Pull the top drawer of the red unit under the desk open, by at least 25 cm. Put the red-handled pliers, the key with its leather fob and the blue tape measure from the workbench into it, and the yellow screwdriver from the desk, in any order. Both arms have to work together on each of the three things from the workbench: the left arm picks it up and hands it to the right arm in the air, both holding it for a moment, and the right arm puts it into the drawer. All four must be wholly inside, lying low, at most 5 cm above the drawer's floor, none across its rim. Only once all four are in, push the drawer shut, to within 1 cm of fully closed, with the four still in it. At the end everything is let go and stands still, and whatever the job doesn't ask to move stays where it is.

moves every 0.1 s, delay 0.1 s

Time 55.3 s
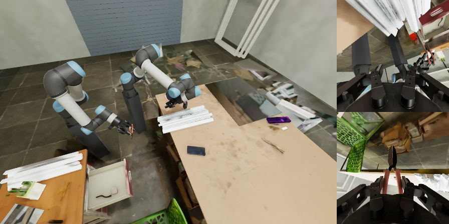C549 R426729391574557465526524594043 L497708451419559500481474405046

R449570414498502556490 L569504593484507471500
R449569413500500557490 L569504593486507471500
R449569413503496557490 L569503593488507470500
R449569413506494557490 L569503593490507470500
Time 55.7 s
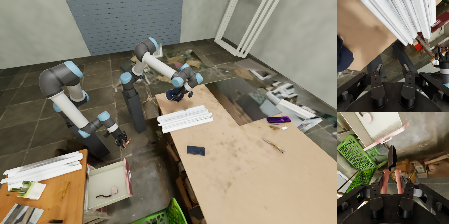C549 R415748370539583461514536592043 L513709473435576495469467411046

R449569414509491557490 L569503593493507470496
R449569414512489556490 L569503594495507470500
R451567417515487553490 L569503594497506470495
R453564420518486550490 L569502594499506469490
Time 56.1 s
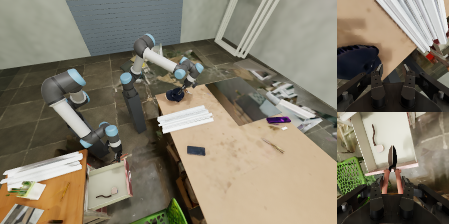C549 R403765349498595468491532594043 L530710495455589492456470415045

R459556430518487543490 L569502593502505469500
R464549438517488537490 L568501592505505468500
R472536453514491528490 L563507586507504470500
R479527464510493521490 L559513581508503471500
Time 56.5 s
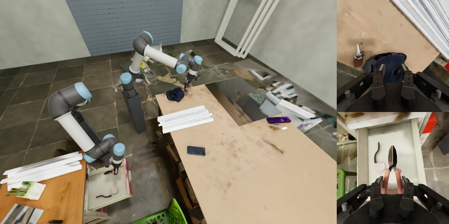C549 R393780332465591479472511595043 L546711517478597494446483418037

R486516477506496513490 L548529567506502479500
R491509486504498508490 L538544554504501486500
R495504492502499504490 L525546537503501492500
R497501495 L515545523502500496500
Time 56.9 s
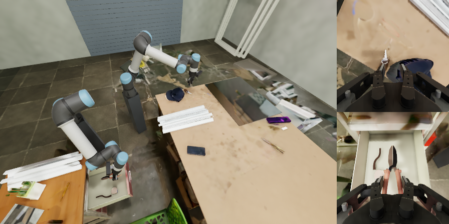C549 R389785326453587483467501594043 L558716533497600499442498418036

R499500496 L508533513
R499499497 L503523507
R499499497 L501514504
L500509503
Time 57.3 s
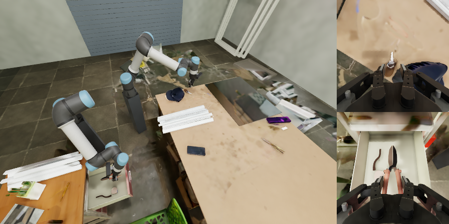C549 R389785325452586484467500594043 L561724537500600501442500418036

L500506502
L500505502
L500504502
L500503502
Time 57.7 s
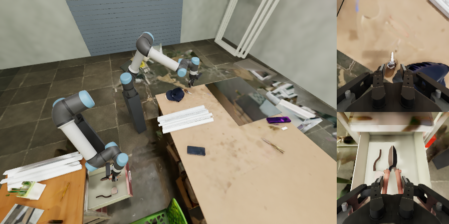C549 R389785325452586484467500594043 L561725538500600501443501418036

L500502501
hold
hold
hold
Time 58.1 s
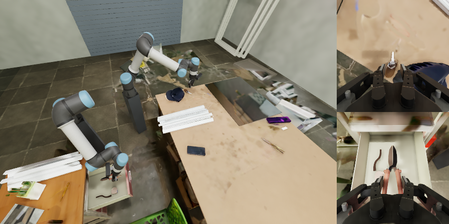C549 R389785324452586483467500594043 L561726538500600501443501418036

hold
R499505501 L500505499500500500505
R498510500 L501511499499500500505
R494526499 L502527498499500500507
R491541498 L503542497499500500507
R486558497 L503549497
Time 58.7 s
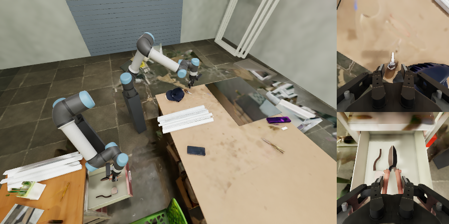C549 R388787324453586483467500594043 L561729538500600501443501418040

R483570496 L503552497
R481577495 L502547497
R480580495 L501542498
R482572495 L501535498
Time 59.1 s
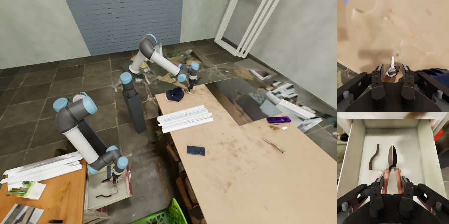C549 R385805323452586483467500594043 L562742538500600500443500418043

R484563495 L500529498
R487553496 L500520498
R488544496 L500513498
R490536497 L500507498500500500460
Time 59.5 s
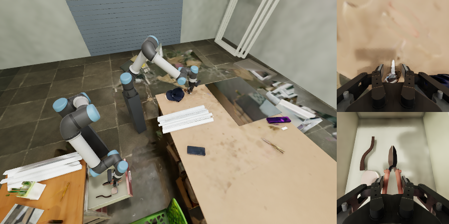C549 R381818322452586483467500594043 L562748538500600500443500418043

R492530497 L500504498500500500460
R494521498 L500502498500500500460
R496514498
R498508499500500500514 L500499499500500500469
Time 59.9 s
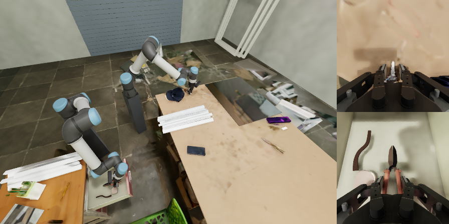C549 R379825322452586483467500594043 L562749537500600500443500418023

R499505499500500500512 L500498499500500500484
R499503499500500500512 L500498500500500500485
R499502499500500500512 L500498500500500500485
R499502499500500500511 L500499500500500500485
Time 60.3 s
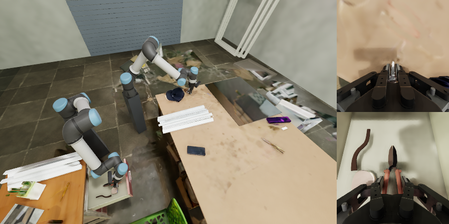C549 R379826322453586483467500594049 L562749537500600500443500418015

hold
hold
hold
hold
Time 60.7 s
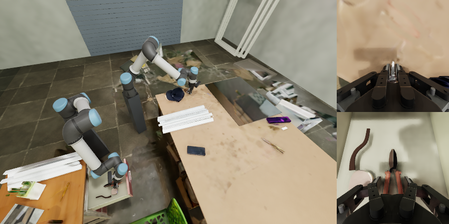C549 R379827321453586483467500594054 L562749537500600500443500418015

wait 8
R502493501 L500492500
R504488502 L500485500
R509470503 L500466500
R514454504 L500449500
R520433507 L498427497
R524417509 L495411494
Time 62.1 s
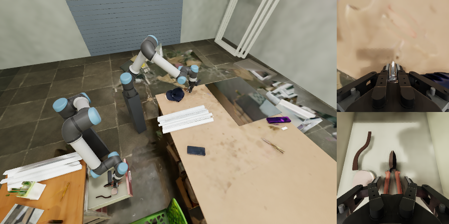C549 R380822322452586484467500594054 L562742537500600500443500418015

R528406515 L482409479
R531401521 L469412466
R533402531499500499500 L456432452496495510490
R533406539498501497500 L447451443493490519490
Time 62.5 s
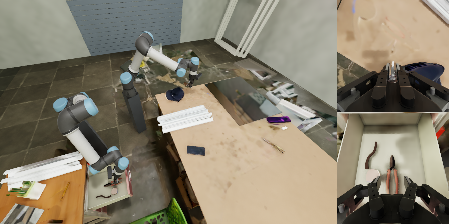C549 R387798326452586484467500594054 L558719532500600500443500418015

R531419542491506484500 L436472432493487525490
R529432543485510470500 L428485423495485528490
R530436551481513459500 L422493416497484529490
R533436558480514452500 L419497413499484528490
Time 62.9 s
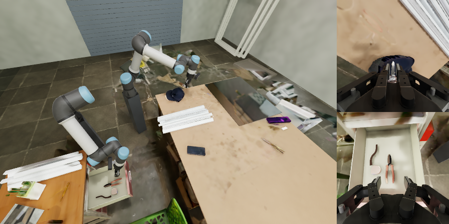C549 R394782334461590480471509595054 L545713517482598494452486414015

R536431567481514448500 L417499411503484528490
R538426574483513447500 L416501411506484528490
R539423579487511446505 L415502410509485528490
R540421582490508445505 L415502410511485529490
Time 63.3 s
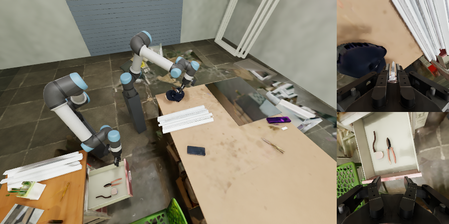C549 R402767349496595468491532594054 L526712496461592491468477408015

R540420584494505445507 L415502411513485528490
R540419585496503445507 L415504411516485528490
R540419585499500445500 L415504411519485528490
R539419586501498445500 L415505411521485527490
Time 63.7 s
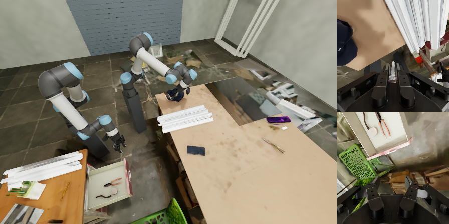C549 R413746371540582460515537592060 L503712471440580493487482402015

R539418586503495446500 L416505411524486526490
R538418587505492447500 L416505411525486526490
R537418587507489448500 L418504412528487524490
R536419587508487449500 L419504413530488523490
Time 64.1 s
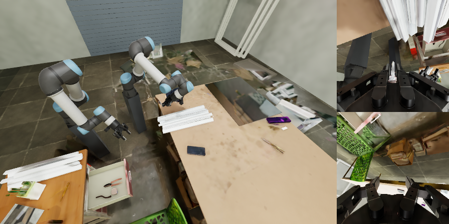C549 R421730388570561463525526593061 L486712452426567498500497400015

R534423585509484453505 L427504421528490519490
R533426583509482456505 L435505430526491517490
R528436573508482462505 L449505446521493513490
R525444564507483467505 L462505459516495510490
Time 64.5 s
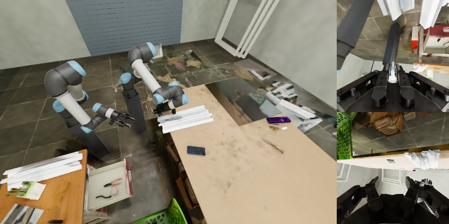C549 R430711408592530476522510597063 L468712433416554504507520402015

R519457549505486475500 L476504474511497506490
R514468537504489482500 L486504484507498504490
R509480524502493489500 L492504492504499502490
R505488515501496493500 L496504496
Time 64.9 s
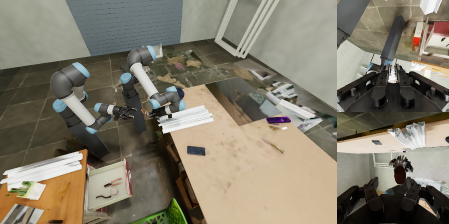C549 R435700421599508489511501599066 L461712425412548507509530405015

R503494509500498497500 L498504498
R501497505 L499504499
R501499503 L500504499
R501499502 L500503500
